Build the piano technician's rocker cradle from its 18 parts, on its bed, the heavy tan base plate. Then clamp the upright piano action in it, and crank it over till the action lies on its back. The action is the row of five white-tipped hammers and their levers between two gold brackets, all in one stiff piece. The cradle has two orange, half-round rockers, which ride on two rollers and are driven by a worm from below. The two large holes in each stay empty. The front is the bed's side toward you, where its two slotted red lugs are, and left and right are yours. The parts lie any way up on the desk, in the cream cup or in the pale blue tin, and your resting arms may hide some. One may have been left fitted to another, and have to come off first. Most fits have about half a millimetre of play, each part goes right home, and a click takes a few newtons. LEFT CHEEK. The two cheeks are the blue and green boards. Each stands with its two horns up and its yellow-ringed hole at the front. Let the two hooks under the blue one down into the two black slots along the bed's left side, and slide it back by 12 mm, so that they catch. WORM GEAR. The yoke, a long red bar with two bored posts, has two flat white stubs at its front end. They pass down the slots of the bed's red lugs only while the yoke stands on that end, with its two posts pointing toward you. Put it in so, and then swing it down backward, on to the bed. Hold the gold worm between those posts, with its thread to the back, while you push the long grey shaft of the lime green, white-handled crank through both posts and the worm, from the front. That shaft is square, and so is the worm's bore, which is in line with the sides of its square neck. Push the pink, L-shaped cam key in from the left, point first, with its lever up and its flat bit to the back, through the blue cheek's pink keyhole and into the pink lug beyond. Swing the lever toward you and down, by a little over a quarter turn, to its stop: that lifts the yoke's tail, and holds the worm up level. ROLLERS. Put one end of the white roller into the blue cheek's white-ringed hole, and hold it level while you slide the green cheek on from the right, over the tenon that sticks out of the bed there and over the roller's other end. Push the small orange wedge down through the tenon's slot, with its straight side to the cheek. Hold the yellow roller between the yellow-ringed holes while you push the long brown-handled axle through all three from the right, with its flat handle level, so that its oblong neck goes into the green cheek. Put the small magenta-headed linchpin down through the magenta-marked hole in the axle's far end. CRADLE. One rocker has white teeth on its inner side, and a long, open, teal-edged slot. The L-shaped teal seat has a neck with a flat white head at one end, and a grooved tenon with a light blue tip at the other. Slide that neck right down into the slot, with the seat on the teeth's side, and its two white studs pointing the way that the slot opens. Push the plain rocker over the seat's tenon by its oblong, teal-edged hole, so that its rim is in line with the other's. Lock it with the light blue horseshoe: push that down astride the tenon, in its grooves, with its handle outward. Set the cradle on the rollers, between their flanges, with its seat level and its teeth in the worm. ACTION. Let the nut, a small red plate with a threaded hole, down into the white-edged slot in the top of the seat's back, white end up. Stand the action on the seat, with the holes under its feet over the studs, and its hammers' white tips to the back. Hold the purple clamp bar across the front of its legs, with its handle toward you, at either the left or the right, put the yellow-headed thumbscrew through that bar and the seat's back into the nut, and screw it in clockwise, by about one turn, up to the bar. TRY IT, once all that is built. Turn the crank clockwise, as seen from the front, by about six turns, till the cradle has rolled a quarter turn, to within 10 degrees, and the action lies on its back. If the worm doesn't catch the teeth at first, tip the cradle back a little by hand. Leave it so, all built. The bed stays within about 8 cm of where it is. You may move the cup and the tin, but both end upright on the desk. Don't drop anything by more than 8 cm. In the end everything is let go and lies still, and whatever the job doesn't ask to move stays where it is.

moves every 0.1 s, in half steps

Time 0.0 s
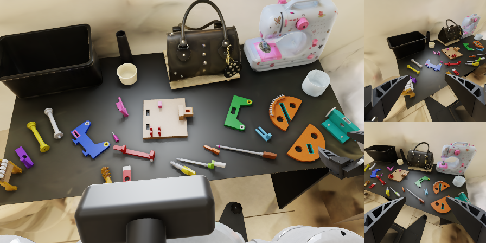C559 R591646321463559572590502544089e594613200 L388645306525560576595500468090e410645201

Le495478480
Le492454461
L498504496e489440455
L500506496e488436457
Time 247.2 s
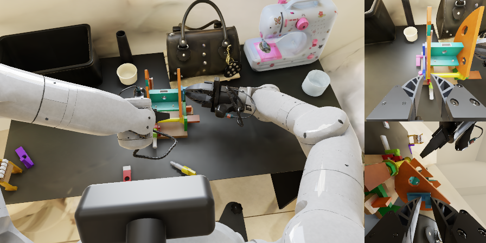C559 R505679386402503519499400510021e576625313 L474683361496584555600500506026e418576307

R514496497 L460558426458496496509
R530496496 L449564415452492495513
R542494494 L445570407448492495509e439548481
R542494496 L445568413452492495507e441558483
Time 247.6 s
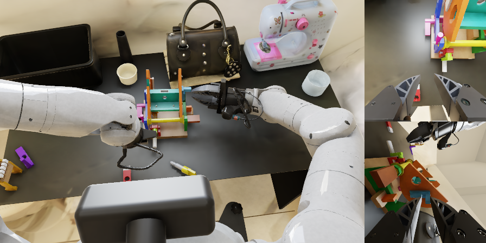C559 R511680384402504519498400510020e579625312 L464696342498597522600500509041e408582304

R532494498 L449568415454490495500
R516492501 L463550438466494496500
R506492504 L474534460478496499500
R502492504 L487516481488496499500e484528493
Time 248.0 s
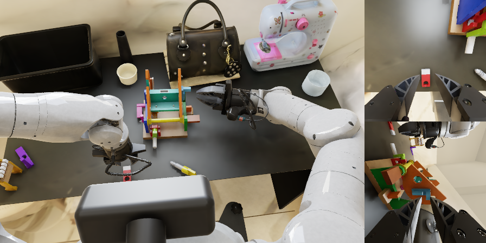C559 R514680383402504519498401510020e580624311 L457704331499600500599501512043e403588302

R502492504 L494506494e486522493
R502492504
R502492504
R502494504
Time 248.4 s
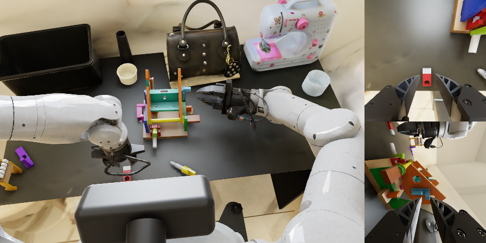C559 R514679384402503519498400510020e580624311 L457705330499600499599501513043e402590301

R502496502
hold
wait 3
L500506500
L500514500
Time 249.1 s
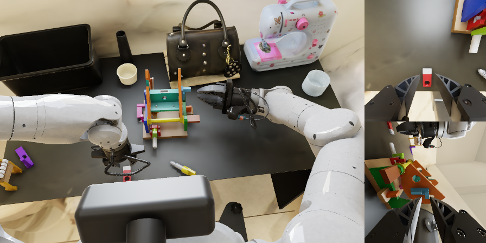C559 R514679384402503519499400510020e580624311 L457706331499600499599501513043e402591301

L502524500
L500530498e496538500
L500530496e492540498
L502526494
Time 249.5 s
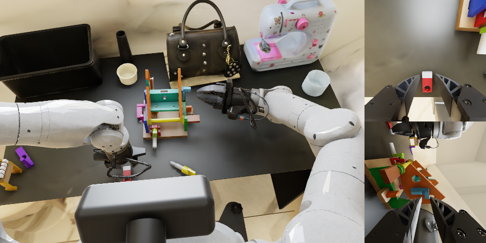C559 R514679384402503519499400510020e580624311 L457711331499600499599501513043e401596302

L500518498
L502512500
L502506498e494518496
L502504498e490520493
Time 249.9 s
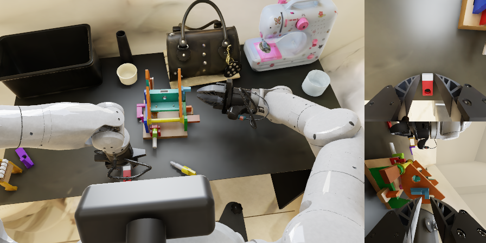C559 R514679384402503519499400510020e580624311 L457713331499600500599501513043e401599302

L502504496500500498460
L500502498500502500460
L502500498500500500471
L502500498500500500477
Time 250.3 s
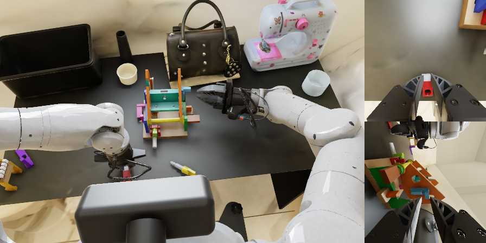C559 R514679384402503519499400510020e580624311 L457713331499600500599501513023e400600301

L502500498500500500477
L502500498500500500477
L502494500
L500490500
L500476502
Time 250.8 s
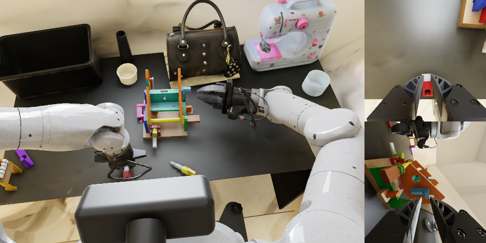C559 R514679384402503519499400510020e580624311 L457712330499600499599501513023e400600301

L500464504
L500464506e483498487
L500470504e483506485
L500488498
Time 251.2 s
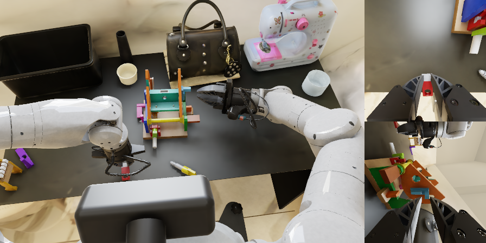C559 R514679384402503519499400510020e581624311 L457706331499600500599501513023e397599299

hold
hold
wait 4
R510500495499504490500 L507488512510502501490
R523500487495508478500 L515478525518502501490
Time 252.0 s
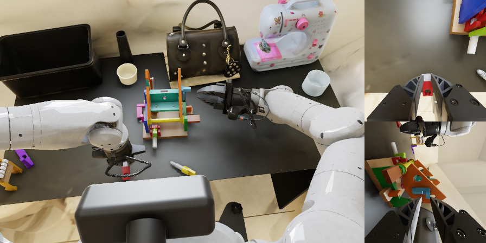C559 R515679383403509521493401511020e585620309 L458704332499600504599501513023e397598298

R546496473492514461500 L529450548536504502490
R556496461489518447500 L538430564552504503490
R546490465490514459500 L548412569558506503490
R530486472493508474500 L550406567560506503490
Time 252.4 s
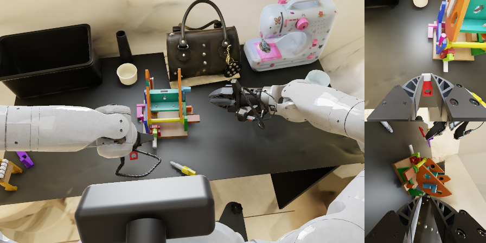C559 R525679378413540530465408519020e601604299 L465690345496591540599499511023e399594300

R515498485497504486500 L552402569562508504490
R504498494 L552406567562508506490
R500504496 L552414571562506508490
R502504498 L554420575564506508490
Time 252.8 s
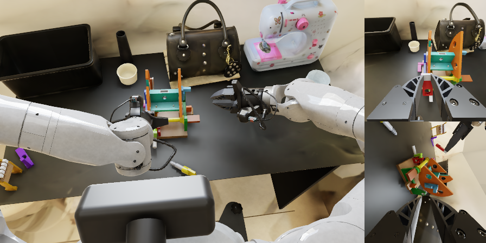C559 R526678377415543531462410520020e603602297 L475670361496563578600498507023e410590306

R502504498 L553436585566504510490
R502504498 L553450593568504510490e630490547
R502504498 L549480587558504509490e626514539
L543498583549504511490
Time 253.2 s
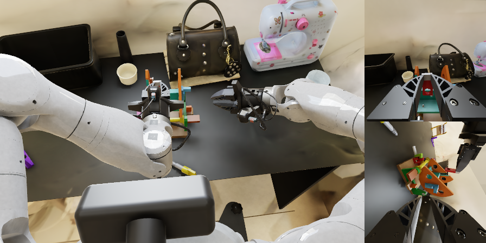C559 R526678377415543531462410520020e603602297 L485660380495521598600501505023e431590314

L527522556532502506490
L514536531516502503490
L505530516e498550500
L502520506e482542499
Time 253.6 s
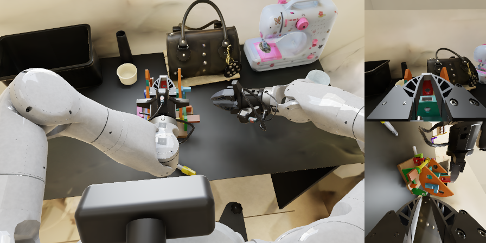C559 R526679377415543531461410520020e603602297 L488665386496510599600503504023e438600316

L496512502
L496504502
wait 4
L500500502
L500504500498500502490
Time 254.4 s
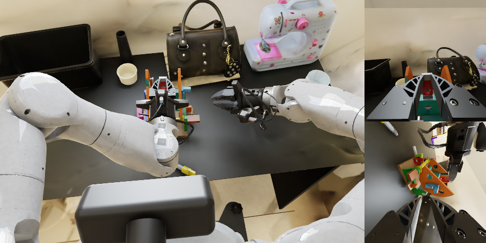C559 R526679377415543531461410520020e603602297 L487666387495510599600502504023e436602316

L500506498
L500508498e480520497
L500510498498500500490e478526495
L494516498
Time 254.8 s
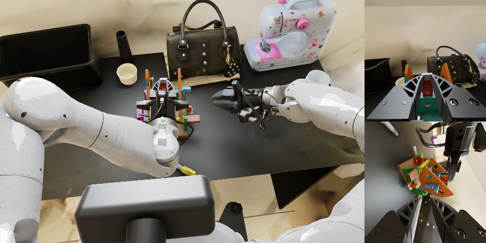C559 R526679377415543531461410520020e603602297 L487668386495512599600503504023e434605315

L498512498
L500512498
L500510498e486522495
L500510498e484524495
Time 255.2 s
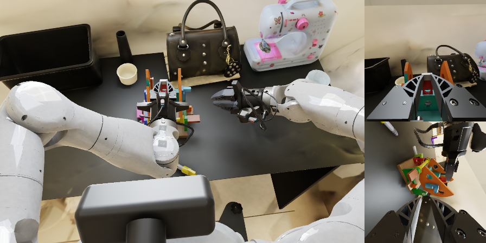C559 R526679377415543531461410520020e603602297 L488669386496511599600503504023e433608315

L496508498
hold
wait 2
L500504500
L500506500
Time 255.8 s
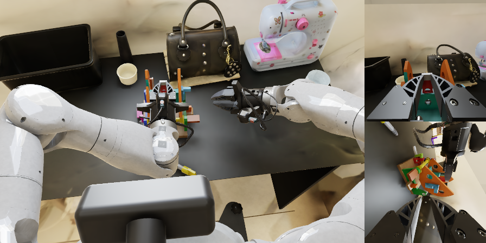C559 R526679377415543531461410520020e603602297 L487670386495512599600503504023e432610314

L500510498
L500512498
L500516498e488526493
L502516498e486530491
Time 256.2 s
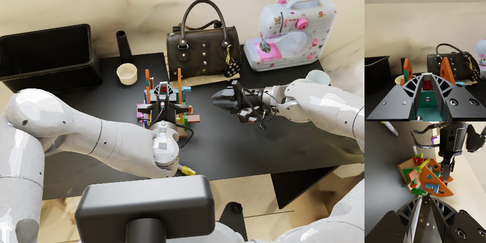C559 R526679377415543531461410520020e603602297 L487672386496511599600503504023e431612314

L498520498
L500518498
L500516498
L500516498
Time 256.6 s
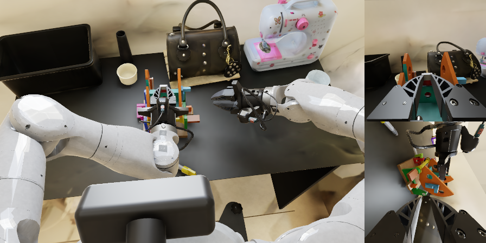C559 R526679377415543531461410520020e603602297 L487675385495512599600503505023e431616313

L500514498e490522491
L500510498e486522491
L498508498
hold
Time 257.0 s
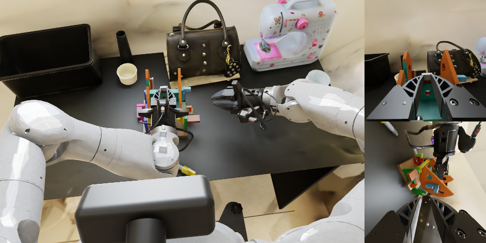C559 R526679377415543531461410520020e603602297 L487677385495511599600503504023e430619312

hold
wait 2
L500502498498500500514
L500502498498500500509
L500502500500500500506
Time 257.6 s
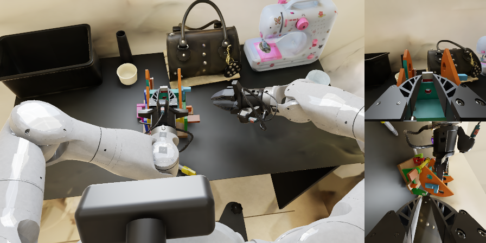C559 R526679377415543531461410520020e603602297 L487677385495512599600503505032e430619312

hold
hold
hold
L502496494
L501496486
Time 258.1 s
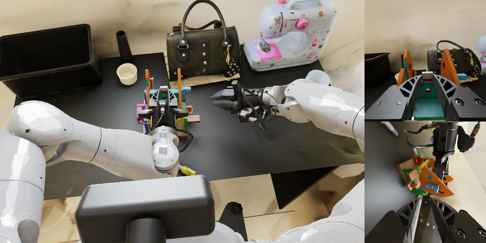C559 R526679377415543531461410520020e603602297 L487677384495512599600503505032e429619311

L500490470
L498482458498502500500
L483458455494506504509e420518469
L456448455488504505509e408486471
